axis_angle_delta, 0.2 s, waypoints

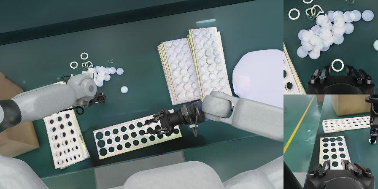R 274 -49 95, -3 78 -62, 100 3 -1, 31. L 452 130 13, 15 -4 -99, -28 -96 0, 43. Camera 116 -1 1208, 26 -5 -96, -19 -98 0

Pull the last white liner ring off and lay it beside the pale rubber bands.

right gripper: 3.1
left position: 0.0 0.1 -0.2; rotation: 0.79 -0.31 0.54 0.1; gripper: 4.2
